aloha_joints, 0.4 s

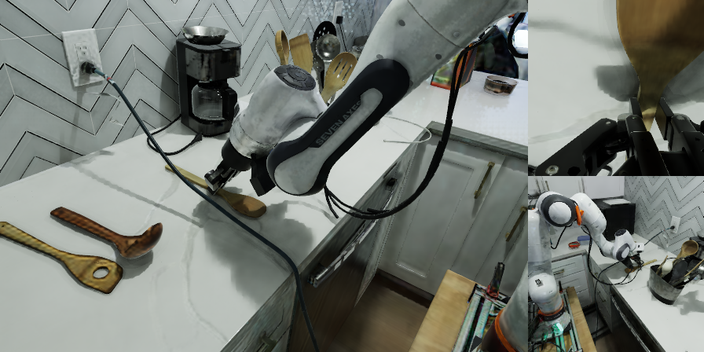R joints 5 9 -1 -136 -17 178 16, 626 68 15, 51 4 -86, -6 100 0, 20. Camera 142 535 471, 51 -68 -53, -77 -63 6
[0.092, 0.156, -0.024, -2.377, -0.293, 3.105, 0.286, 0.23]

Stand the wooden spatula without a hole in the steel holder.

[0.026, 0.096, 0.059, -2.358, -0.182, 2.997, 0.132, 0.00]
